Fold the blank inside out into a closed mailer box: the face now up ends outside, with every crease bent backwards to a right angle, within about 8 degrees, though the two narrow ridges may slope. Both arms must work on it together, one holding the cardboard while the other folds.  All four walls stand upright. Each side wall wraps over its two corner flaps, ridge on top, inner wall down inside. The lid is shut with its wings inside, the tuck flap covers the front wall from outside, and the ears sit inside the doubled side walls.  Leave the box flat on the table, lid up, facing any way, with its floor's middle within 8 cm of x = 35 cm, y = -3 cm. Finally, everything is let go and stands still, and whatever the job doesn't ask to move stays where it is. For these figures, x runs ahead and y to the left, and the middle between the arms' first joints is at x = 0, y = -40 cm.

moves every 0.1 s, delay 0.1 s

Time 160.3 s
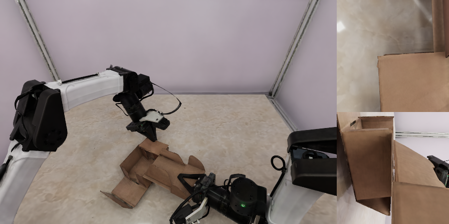C540 R512621319420511559490401505001 L489624358547584473446503416000

R500503500 L514522512
R500502500 L513524510
L511523506497499501500
L511522504496499501500
L509520501496499501500
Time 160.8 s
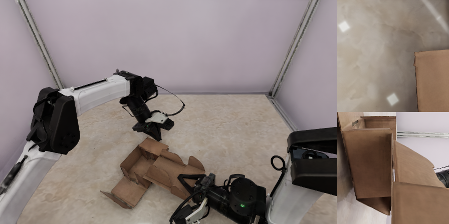C540 R512622319420512559489401505001 L493630364548584475447505415000

L509519500497499500500
L506515496496499501500
L506511496497500500500
L499488499497500500514
L492466502497500500508
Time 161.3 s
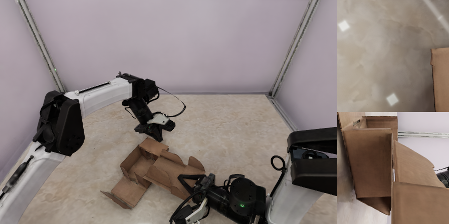C540 R512622319420512559489401505001 L493633365548584475447505415001

L477457495498500502509
L462459482497500504500
L441478462494500509508
L438475463502500507506
L459477480508501502500
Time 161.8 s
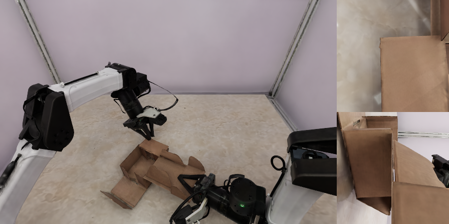C540 R512622319420512559489401505001 L482622358544584469448495414013

L481482498511502500500
L498494511510502499500
L499507508505502501500
L499507505503502502500
L498507503502501502500
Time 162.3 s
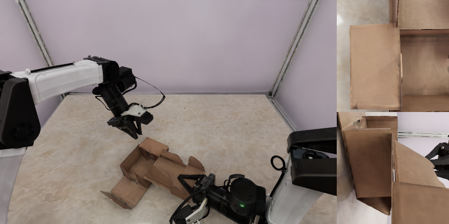C540 R512622319420512559489401505001 L475615355545586475448502414015

L498507502
L498506501
L499505500
L499504499
L500503499
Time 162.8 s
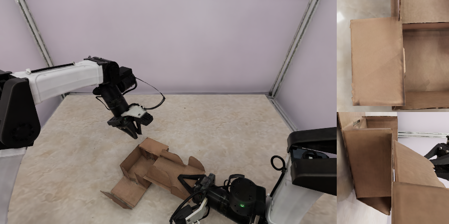C540 R512622319420512559489401505001 L475616356543587477448503415015

L500502499
hold
hold
L494504478503502506507
L487506457507503512507
L482504441512504517510
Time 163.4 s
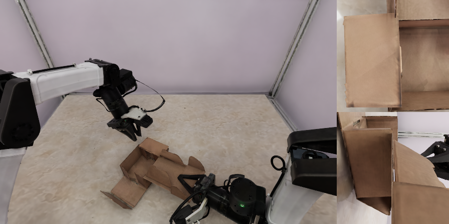C540 R512622319420512559489401505001 L473620352540588474447499415019

L486489443519504516507
L493490464522502512506
L494504478519499510500
L497523494514497508500
L499534501511496507500
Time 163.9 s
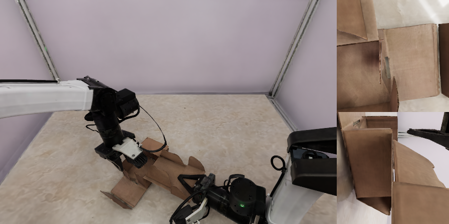C540 R512622319420512559489401505001 L467624329519597482440497420029

L503521508510494503490
L507509511508492501491
L508501511506490500484
L507499508504489500489
L506499506503490500490
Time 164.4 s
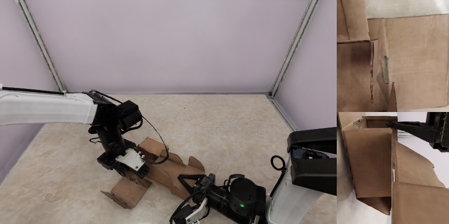C540 R512622319421512559489401505001 L467631330514598490445500417013

L505498504502491500500
L505498504502492500492
L505498503501492500495
L504498502501494500500
L503498502501496500500
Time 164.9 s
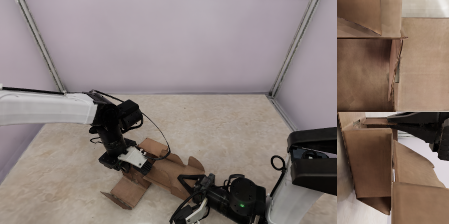C540 R512622319420512559489401505001 L468631331515599493452501412001

L501499503502497501500
L499499504503498503500
L497499505504498504500
L495499506504498505500
L494499506504498506500
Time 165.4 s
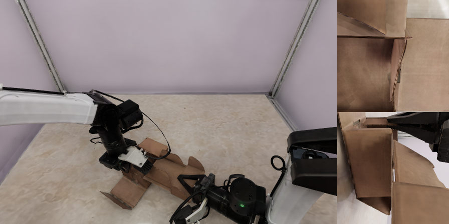C540 R512622319420512559489401505001 L468631331515599493453501412001

L492499508505498507500
L490499509505498508500
L489499510506498509500
L489499509505498509500
L489499509505498509500
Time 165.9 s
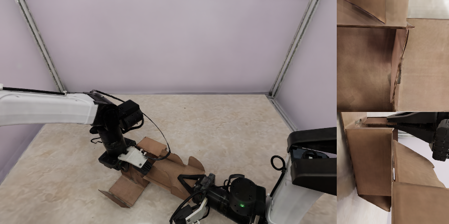C540 R512622319420512559489401505001 L466632332511599496453502412001

L491499507504498508500
L492498505503498507500
L494498504502498505500
L494498503502498505500
L495498503502498505500
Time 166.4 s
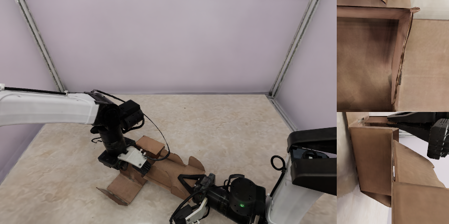C540 R512623319421512560488401505001 L465632334508600498453502412001

L495498503502498505500
L495498502501498504500
R499499499 L496499501501498503500
R499499499 L497499500
R499498499 L498500499
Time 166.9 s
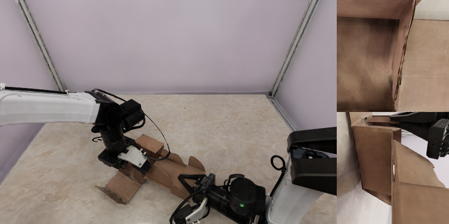C540 R512623320421513560488401506001 L464631335504600500453502412001

R499498499
R499498499
R500498499
R500498500
R500498500
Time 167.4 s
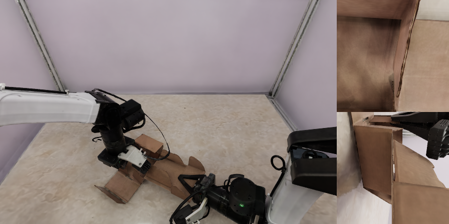C540 R512623320421513560488401506001 L464631335503600501454502411001

R500497500 L502500497
R500498500 L505500496499500499500
R500497500 L507500494
R500497500 L509500493499500498500
R500497500 L511500493498501497500
R500496501 L513500492498501496500
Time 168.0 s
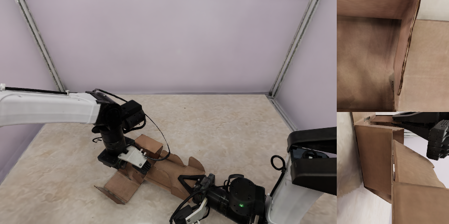C540 R512623319421514559487401506001 L463631334501600502455502411000

R500496501 L514500492498501496500
R500496501 L513500493498501496500
R500495500 L513500493498501496514
R500495500 L513500494498502496511
R500495501 L512500494498502495509
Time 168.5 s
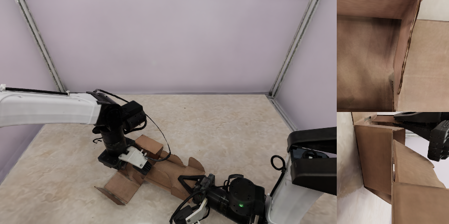C540 R512624319421514559487401506001 L463631334500600501456501410006

R500495501 L513500497499503495500
R500495501 L512499500499502495500
R499496499 L509498503500502495500
R500497500 L508497505501501496510
R499498499 L506496505502501496510
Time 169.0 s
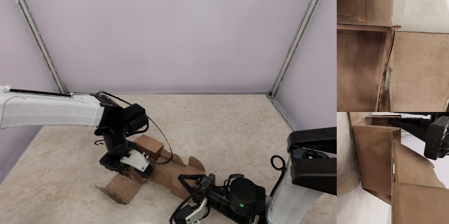C540 R512623320421513560487401505001 L465632331501600498455498411013

R500498500 L504496506502501497507
L502497504
L501497504
R499499499 L500497503
R499499498 L499480503499501494500
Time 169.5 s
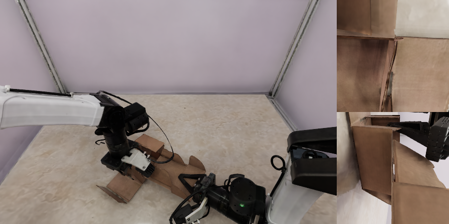C540 R512623320421513561488401505001 L467632332504600498454500411021

R499499499 L499463503495503490500
L499454513491504481491
L496450520487505476491
L492457525482507472481
L493465525478510470487
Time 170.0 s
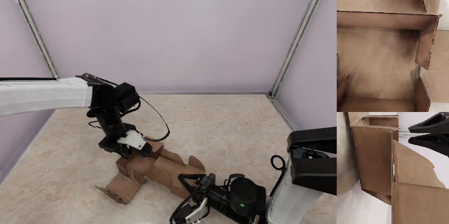C540 R512622320421512560489401505001 L468620341523597495454507412008

L497482509481510479500
L500498491483509488500
L501503475487507495500
L504500475490506498500
L502501481492504499500
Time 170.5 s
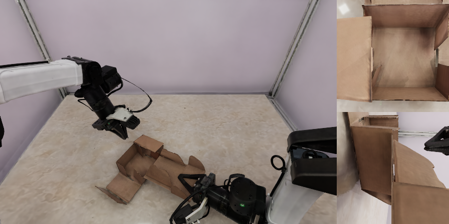C540 R512622320421512560489401505001 L465613351543589483450508414000

L501502483493503500500
L500503486494502500500
L500503491496501501500
L499504494497500501500
L498504497
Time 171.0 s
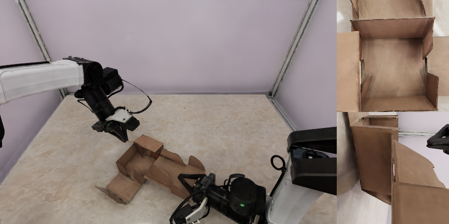C540 R512622320421512560489401505001 L466612347544587477447504415000

L498504498
L499504500
L499503500
L499502501
hold
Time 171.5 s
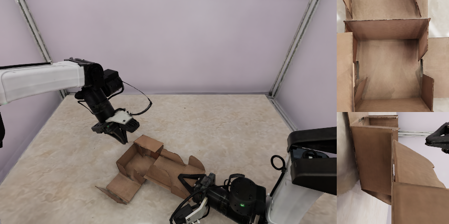C540 R512622320421512560489401505001 L466613346543587476447502415000

L500500502
L500500503
L500500503
L500500502
L500499502
L500499502
L500500502
L503502502501480498500
L506505502501460495500
L508504502502443492500
L515490512508434489500
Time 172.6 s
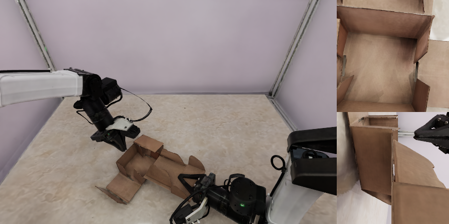C540 R512622320421512560489401505001 L464620342544587479464496407000

L523482523513429487500
L523485528512426487500
L520490531511424487500
L516492534511421487500
L513496537513435487500
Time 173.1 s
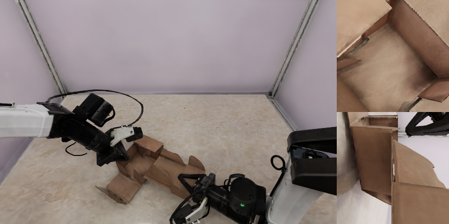C540 R512622320421512560489401505001 L468624337548586520538500408000

L510500540515449486500
L507506541516462486500
L507515539516470488500
L511508536514479490500
L515495536513486492500
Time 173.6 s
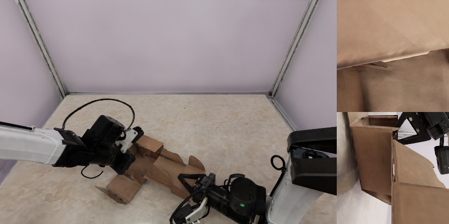C540 R512622320421512560489401505001 L471634343536581547577502437000

L517481537512491492500
L518476536511493493500
L516476533510495494500
L512479529509495495500
L507482524509495496500
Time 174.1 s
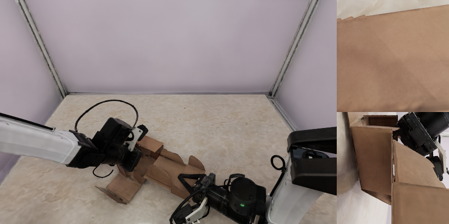C540 R512622320421512560489401505001 L475635349536577552581502441000

L505482521508495497500
L497480508508495497500
L490478497508495497500
L483460494506508498500
L480440495504521499500
